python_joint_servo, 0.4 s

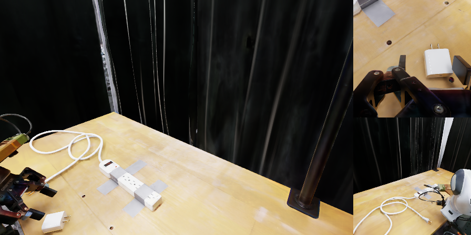R joints 12 12 18 -166 -106 133 -6, 311 46 58, 53 -47 -71, -65 -76 1, 66. Camera 276 -422 463, 71 56 -43, 62 -78 0
arm.servo_j([0.204, 0.212, 0.310, -2.893, -1.851, 2.314, -0.108])
arm.gripper.move(0.066)

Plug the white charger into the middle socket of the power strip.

arm.servo_j([0.243, 0.169, 0.346, -2.975, -1.864, 2.305, -0.036])
